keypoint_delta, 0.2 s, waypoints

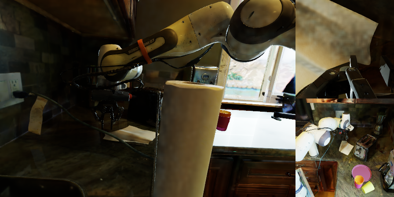R -161 266 600, -2 100 -1, -97 -2 -26, 35. Camera 302, 2 20 98, 100 -8 0

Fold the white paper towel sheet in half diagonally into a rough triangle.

R490502506511498503502501502
